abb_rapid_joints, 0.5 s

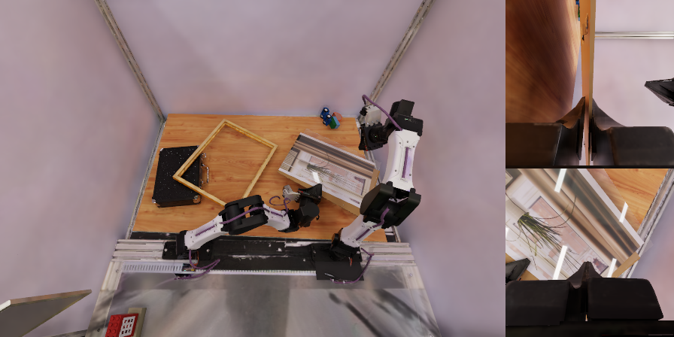R joints -21 97 104 -70 -22 -35, 364 -399 242, 54 20 -82, 34 -94 -1, 0. L joints -77 142 86 48 -60 -94, 264 -251 85, 96 -28 -7, 5 -8 100, 5. Camera -167 14 959, 51 2 -86, 1 -100 -2
T_ROB_R: MoveAbsJ [-20.9,96.9,104.3,-69.9,-22.3,-35.2], vmax, fine, tool0;
T_ROB_R: g_MoveTo 0.0;
T_ROB_L: MoveAbsJ [-76.7,142.4,86.1,47.6,-60.3,-93.8], vmax, fine, tool0;
T_ROB_L: g_MoveTo 5.5;

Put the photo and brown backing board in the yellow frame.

T_ROB_R: MoveAbsJ [-20.9,97.3,104.3,-70.2,-21.9,-35.5], vmax, fine, tool0;
T_ROB_L: MoveAbsJ [-76.7,142.0,86.4,47.7,-59.7,-94.2], vmax, fine, tool0;
T_ROB_L: g_MoveTo 0.0;
